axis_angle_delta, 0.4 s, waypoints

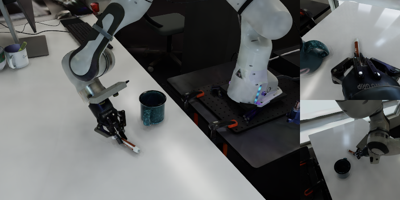R 528 -27 19, -27 65 -71, 92 39 0, 17. Camera 770 690 735, -36 -73 -59, -90 44 0

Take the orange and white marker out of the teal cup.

position: -0.2 0.0 0.2; rotation: -0.66 0.66 0.37 0.3; gripper: 0.0
